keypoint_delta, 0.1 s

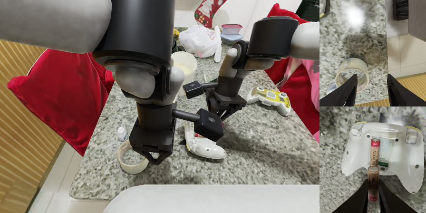R 158 348 283, -12 95 -28, -9 27 96, 13. L -3 298 160, 3 99 -14, -17 -13 -98, 39. Base. Camera 440, 0 72 70, 100 0 0

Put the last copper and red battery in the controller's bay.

R490502501497500503499497490 L500500500499500496500501505 B500500500
